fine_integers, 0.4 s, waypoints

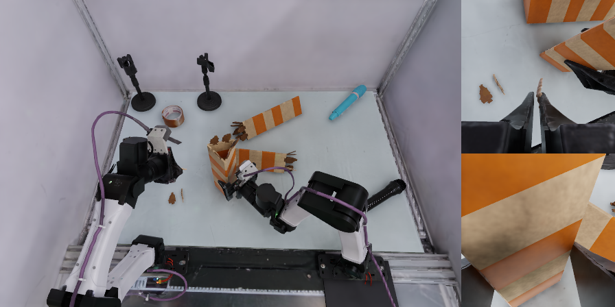R 271 80 100, 72 69 -2, 69 -73 0, 73. L 226 226 216, 68 -38 -63, -24 -93 29, 4. Camera -184 21 963, 53 6 -85, 4 -100 -4
27139,7982,10002,-17985,-7231,-17632,7300,22630,22553,21612,25372,-1572,11008,392

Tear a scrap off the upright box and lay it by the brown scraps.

27057,7692,8662,-18463,-7582,-17348,6689,22546,27593,9201,25347,1756,11310,0
